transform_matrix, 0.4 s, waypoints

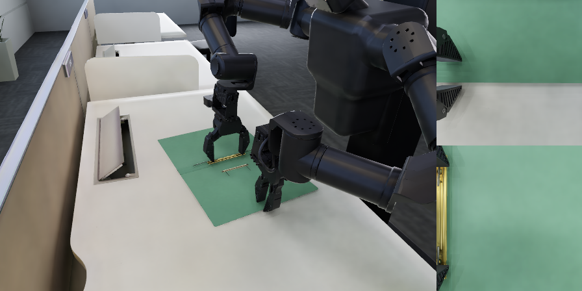R 318 -121 -6, 0 0 -100, -99 -14 0, 108. L 299 148 16, 3 -21 -98, -13 97 -21, 31. Camera 639 757 609, -27 -82 -51, -95 31 0
right matrix: 0.137 -0.991 0.001 0.318 -0.991 -0.137 0.000 -0.121 0.000 -0.001 -1.000 -0.006; gripper: 0.108
left matrix: -0.991 -0.133 0.027 0.299 -0.136 0.969 -0.206 0.148 0.002 -0.208 -0.978 0.016; gripper: 0.031

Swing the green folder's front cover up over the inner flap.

right matrix: 0.141 -0.990 0.002 0.316 -0.990 -0.141 0.001 -0.121 0.000 -0.002 -1.000 -0.009
left matrix: -0.991 -0.133 0.028 0.300 -0.135 0.969 -0.206 0.139 0.001 -0.208 -0.978 0.016; gripper: 0.030
